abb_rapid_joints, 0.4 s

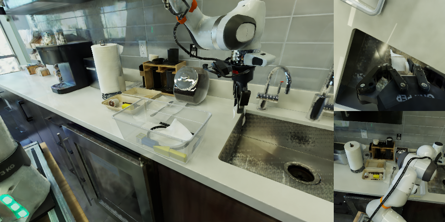R joints -19 42 1 -88 -4 132 36, 671 -234 108, 0 -4 -100, 80 59 -2, 48. Camera 90 -444 407, 61 64 -47, 70 -71 -6
MoveAbsJ [-19.4,41.9,0.9,-88.5,-3.6,131.7,36.2], vmax, fine, tool0;
g_MoveTo 47.5;

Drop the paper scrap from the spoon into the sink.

MoveAbsJ [-24.0,54.6,2.1,-68.6,-2.6,124.0,26.7], vmax, fine, tool0;
g_MoveTo 7.6;
